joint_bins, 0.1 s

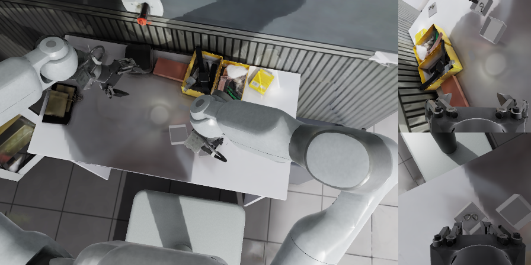R joints 64 76 -112 106 32 0 -49, 397 -46 60, 0 0 -100, 42 91 0, 35. L joints 123 35 -79 -94 -19 -17 43, 538 197 136, 23 -50 -84, -69 53 -50, 88. Camera 143 -63 1113, 27 4 -96, 16 -99 0

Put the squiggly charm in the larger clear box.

128 127 127 127 130 125 128 97 128 128 128 128 128 128 128 254
